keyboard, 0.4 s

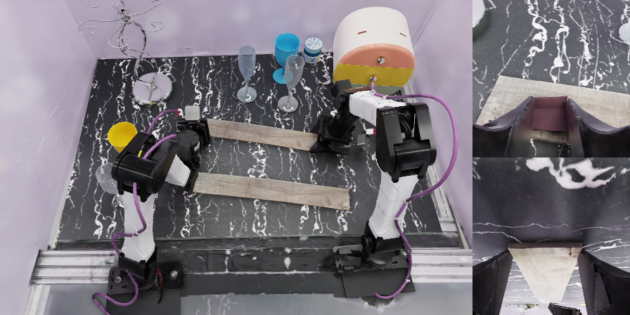R 226 950 567, -16 99 3, -19 -1 -98, 69. L -150 928 628, 3 16 99, 100 -5 -2, 36. Camera 962, -3 88 47, 100 3 0

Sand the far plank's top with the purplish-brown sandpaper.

R> x18 L> d40 r1 s7 x36
